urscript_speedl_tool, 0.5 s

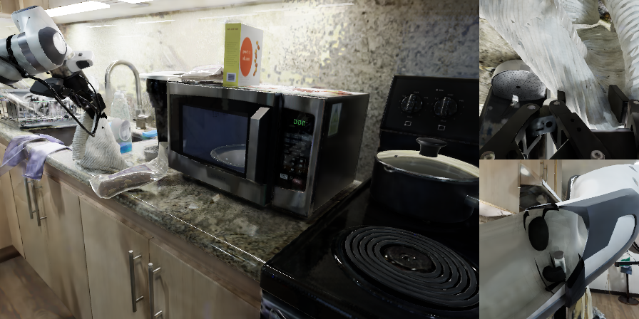R -458 174 986, 25 84 47, -88 -1 48, 47. Camera 336, 1 29 96, 100 -5 0

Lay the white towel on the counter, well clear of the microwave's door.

speedl(in_tool([0.002, 0.000, 0.002, 0.00, 0.00, -0.01]), a=5)
rq_move(214)
